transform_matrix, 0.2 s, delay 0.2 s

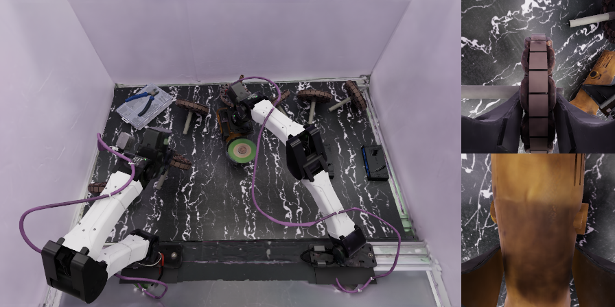R 448 40 32, 26 35 -90, 31 -91 -27, 66. L 276 255 172, 65 26 -72, 74 -45 51, 29. Camera -175 19 951, 51 3 -86, 0 -100 -3
right matrix: 0.914 0.309 0.262 0.448 0.207 -0.912 0.354 0.040 0.348 -0.269 -0.898 0.032; gripper: 0.066
left matrix: 0.191 0.738 0.647 0.276 0.856 -0.448 0.257 0.255 0.479 0.505 -0.718 0.172; gripper: 0.029

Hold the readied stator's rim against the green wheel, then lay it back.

right matrix: 0.919 0.308 0.247 0.447 0.211 -0.912 0.351 0.039 0.333 -0.271 -0.903 0.028; gripper: 0.024
left matrix: -0.097 0.741 0.664 0.384 0.912 -0.201 0.358 0.321 0.399 0.641 -0.656 0.188; gripper: 0.000
